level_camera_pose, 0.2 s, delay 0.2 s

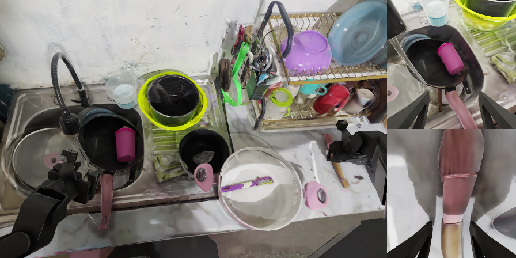R 565 808 303, 0 100 4, 100 -1 8, 44. L -243 669 202, 22 65 73, 96 1 -29, 60. Camera 823, 6 89 45, 100 -7 0
R641702326500600504600499508044 L439667300522565573596501471060

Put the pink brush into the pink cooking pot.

R641702326501600504600499507027
